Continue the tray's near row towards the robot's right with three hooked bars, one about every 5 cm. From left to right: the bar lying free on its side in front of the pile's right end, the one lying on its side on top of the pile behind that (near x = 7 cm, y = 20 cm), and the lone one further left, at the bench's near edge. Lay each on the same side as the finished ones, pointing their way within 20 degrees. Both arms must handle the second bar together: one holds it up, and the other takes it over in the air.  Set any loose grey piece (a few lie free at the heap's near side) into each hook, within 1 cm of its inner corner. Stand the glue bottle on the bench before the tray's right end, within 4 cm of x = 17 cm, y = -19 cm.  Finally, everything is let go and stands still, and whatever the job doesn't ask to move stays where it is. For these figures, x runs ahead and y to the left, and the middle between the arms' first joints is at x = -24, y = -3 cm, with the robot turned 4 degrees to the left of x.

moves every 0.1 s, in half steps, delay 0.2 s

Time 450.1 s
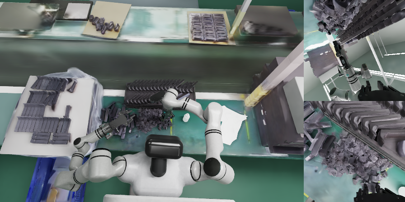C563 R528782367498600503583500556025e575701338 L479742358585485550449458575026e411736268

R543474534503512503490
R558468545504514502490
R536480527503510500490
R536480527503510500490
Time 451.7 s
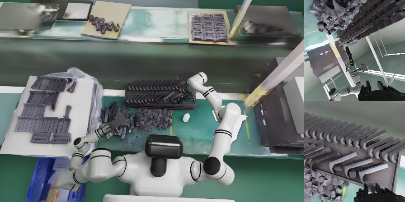C563 R560771392496599514597500526025e590695336 L479742358585485550449458575026e411736268

R508510509
R502514506501502502490
R500516503
R503516503500502500490
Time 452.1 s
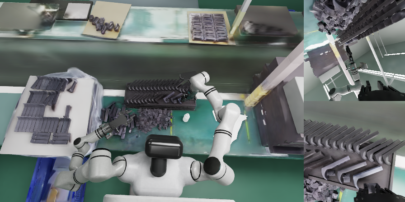C563 R563772395496599516598500522025e590695336 L479742358585485550449458575026e411736268

R500514503500504500490
R501514504
R500510503
R501504502
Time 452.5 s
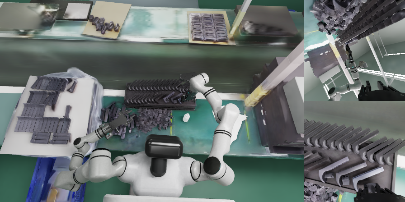C563 R563775396496599516598501520025e589697336 L479742358585485550449458575026e411736268

hold
hold
hold
hold
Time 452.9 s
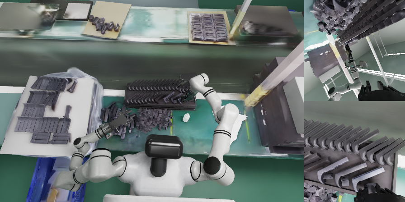C563 R563776396496599516598500520025e589697336 L479742358585485550449458575026e411736268

R494508500
R490514498
R490516498
R493516498
R496510498500500500514
R500504497500502500505
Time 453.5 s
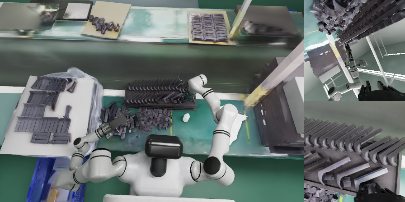C563 R562778396496599516598500520025e588698336 L479742358585485550449458575026e411736268

R500500500
hold
hold
hold
